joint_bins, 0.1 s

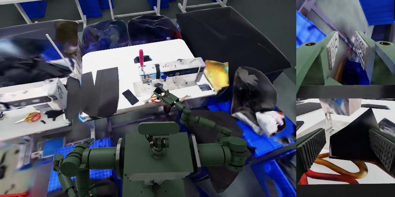R joints 136 -73 16 85 -13 -28 -113, 624 -63 65, 77 57 -28, 60 -80 -1, 62. L joints -50 -85 46 -110 -85 68 2, 268 527 -166, 71 -41 -57, 42 -40 81, 26. Camera -188 42 1182, 55 -1 -83, -3 -100 -1

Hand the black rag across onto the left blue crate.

124 123 132 119 120 145 128 172 130 118 137 109 143 126 115 84
